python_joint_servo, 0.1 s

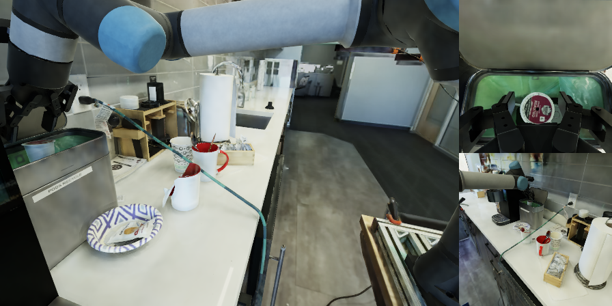R joints -177 -54 61 -128 -90 1, 842 175 250, 50 2 -87, 4 -100 0, 57. Camera 390 449 385, 24 -89 -39, -96 -28 5
arm.servo_j([-3.091, -0.934, 1.069, -2.227, -1.578, 0.011])
arm.gripper.move(0.057)

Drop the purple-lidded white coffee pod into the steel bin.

arm.servo_j([-3.090, -0.947, 1.073, -2.217, -1.578, 0.012])
arm.gripper.move(0.085)
